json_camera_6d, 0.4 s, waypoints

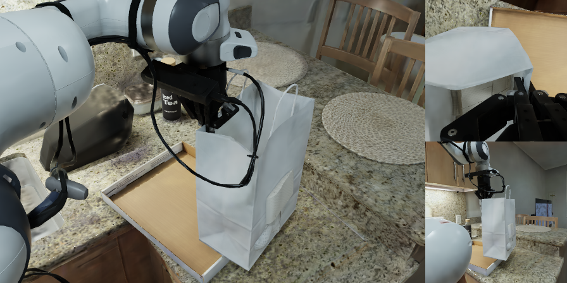R -8 -17 792, 4 77 64, -81 -35 47, 4. Camera 867, 0 -78 -62
{"arm": {"position": [-0.008, -0.017, 0.792], "rotation": [-0.580, 0.536, -0.613, -0.813, -0.346, 0.467], "gripper": 0.004}}

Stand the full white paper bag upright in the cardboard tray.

{"arm": {"position": [-0.120, -0.097, 0.880], "rotation": [-0.664, 0.467, -0.585, -0.748, -0.420, 0.514], "gripper": 0.000}}
